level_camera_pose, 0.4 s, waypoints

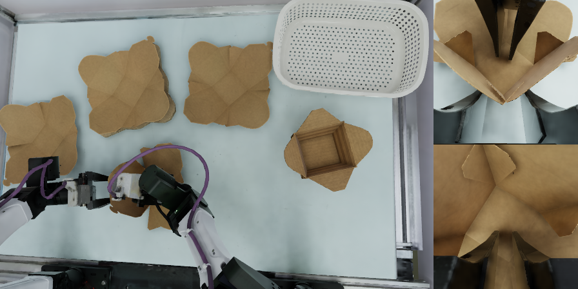R -291 852 -28, -77 63 10, 13 0 99, 18. L -366 822 -33, 95 30 8, 9 -4 -99, 41. Camera 872, -13 99 10, 99 13 0
R427713243423563510513500599018 L409706242595530508509496401041

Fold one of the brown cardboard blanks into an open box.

R447697244414551507508500600043 L409704242596528508509499400040
